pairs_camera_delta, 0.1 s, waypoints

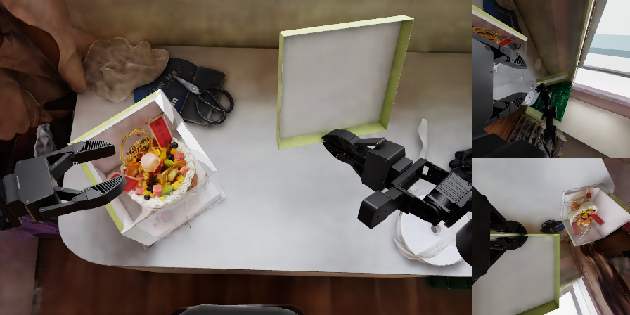R 189 -38 801, -66 -46 59, -4 -77 -63, 2. L -192 12 644, 90 -29 32, 42 76 -50, 61. Camera 992, 0 -30 -95

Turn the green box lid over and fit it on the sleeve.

R: position x=-16 y=+16 z=-39 rotation rx=+7.0 ry=+0.1 rz=-6.5 grip=-2 | L: position x=+84 y=-22 z=+8 rotation rx=-2.4 ry=+1.4 rz=+1.2 grip=-1
